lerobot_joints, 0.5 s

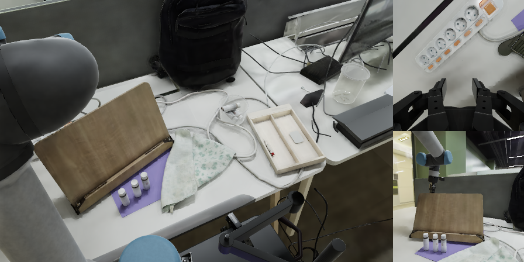R joints -175 -70 96 -116 -79 42, 583 226 220, -1 18 -98, -61 -78 -14, 40. Camera -203 -1 875, 59 -28 -75, -43 -90 0
{"j1.pos": -175.5, "j2.pos": -70.1, "j3.pos": 95.7, "j4.pos": -115.7, "j5.pos": -79.5, "j6.pos": 42.1, "grip.pos": 47}

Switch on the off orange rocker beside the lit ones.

{"j1.pos": -168.1, "j2.pos": -57.2, "j3.pos": 90.5, "j4.pos": -123.0, "j5.pos": -90.0, "j6.pos": 7.1, "grip.pos": 47}
